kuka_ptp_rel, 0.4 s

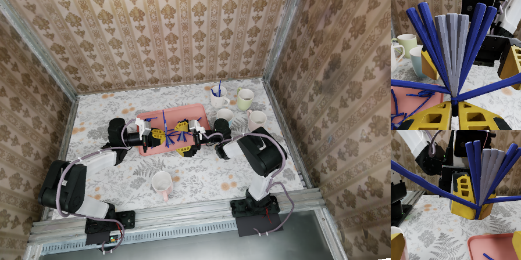R joints 25 99 33 72 -64 5, 257 -7 196, -2 100 5, 100 2 3, 92. L joints -22 86 37 34 65 9, 277 51 196, 9 -99 -11, -99 -10 9, 3. Camera -192 -49 961, 54 -4 -84, -10 -100 -2

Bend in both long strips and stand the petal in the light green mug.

R: PTP_REL {A1 -0.10, A2 -0.02, A3 -0.17, A4 0.11, A5 -0.10, A6 0.01}
R: GRIP(93.0)
L: PTP_REL {A1 -0.06, A2 0.08, A3 0.31, A4 -0.43, A5 -0.17, A6 0.31}
L: GRIP(0.0)
